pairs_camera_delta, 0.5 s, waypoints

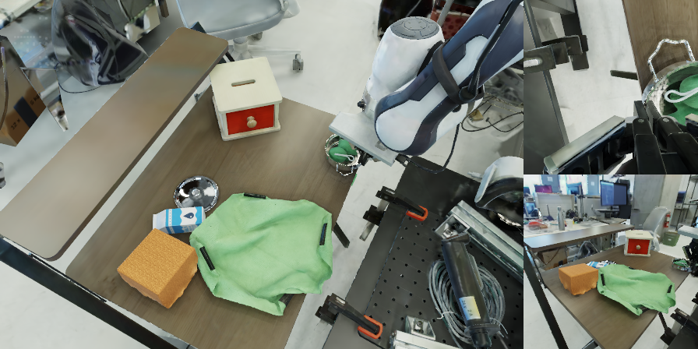R 232 -35 856, 0 55 84, -79 -52 34, 6. Camera 730, 0 -55 -84

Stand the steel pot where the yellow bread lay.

position x=-1 y=-1 z=+6 rotation rx=-0.1 ry=-0.5 rz=-0.8 grip=-6
